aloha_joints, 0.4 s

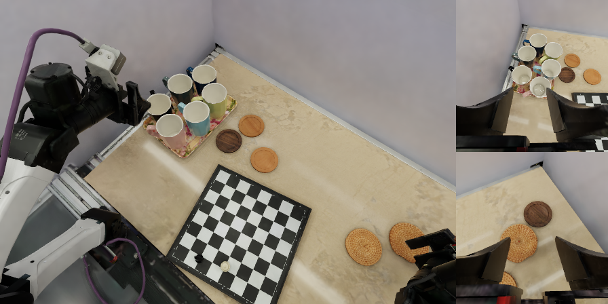R joints -6 105 55 26 19 8, 485 -400 92, 82 -40 -42, -44 -90 1, 87. L joints 25 53 56 -29 12 6, 288 407 277, 89 19 -42, 21 -98 -1, 64. Camera 142 -1 762, 32 27 -91, 62 -78 -1
[0.438, 0.917, 0.985, -0.509, 0.202, 0.113, 0.72, -0.099, 1.841, 0.956, 0.447, 0.323, 0.142, 0.99]

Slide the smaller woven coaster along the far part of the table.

[0.438, 0.917, 0.985, -0.509, 0.202, 0.113, 0.72, -0.008, 1.607, 0.746, 0.439, 0.322, 0.138, 1.00]
